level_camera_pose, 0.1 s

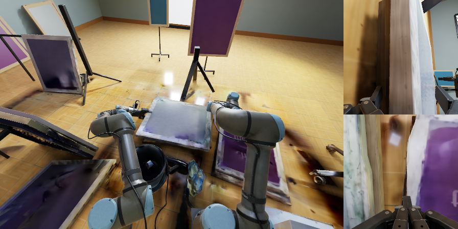R 452 955 818, 0 100 1, 97 0 -23, 0. L -180 1016 973, 92 35 15, 37 -93 -9, 87. Camera 1099, 1 72 70, 100 -2 0
R613739454500600501597500477000 L455754493592535515537407491087

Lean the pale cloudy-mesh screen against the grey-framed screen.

L455754493592535515536407491088
